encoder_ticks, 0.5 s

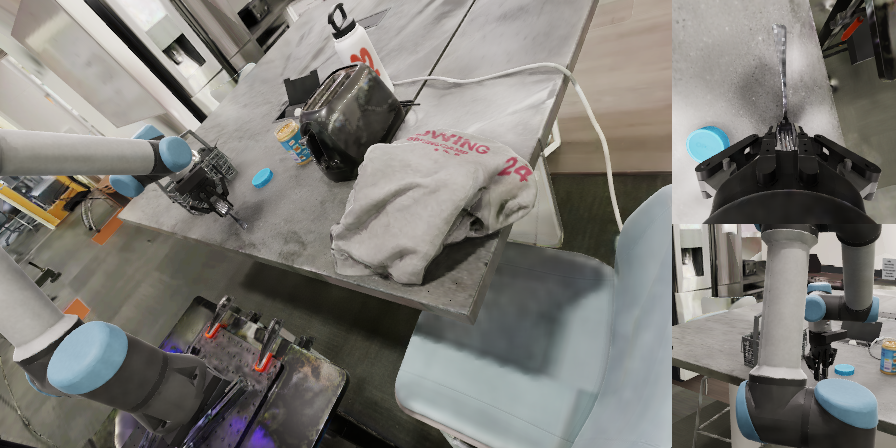R joints -160 -70 115 -132 -93 130, 442 288 42, -2 -6 -100, -94 34 0, 23. Camera 134 -720 501, 39 70 -60, 47 -71 -52
225,1249,3354,542,990,3524,23

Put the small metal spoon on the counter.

226,1257,3358,532,988,3525,0
